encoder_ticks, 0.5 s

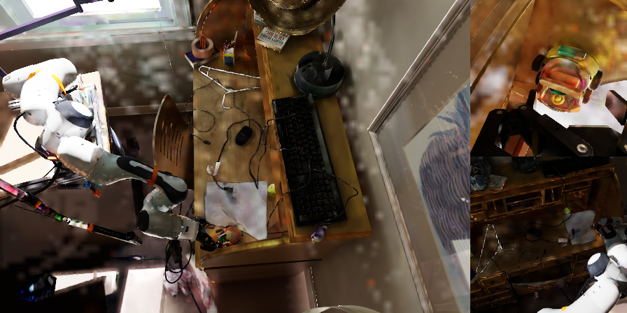R joints -80 68 33 -73 17 161 -103, 496 -696 58, 65 -21 -73, -9 93 -35, 83. Camera 497 -978 1320, 12 43 -90, 96 -28 -1
1133,2821,2419,1223,2247,3878,877,83

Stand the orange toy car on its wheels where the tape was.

1176,2891,2413,1323,2243,3877,877,82
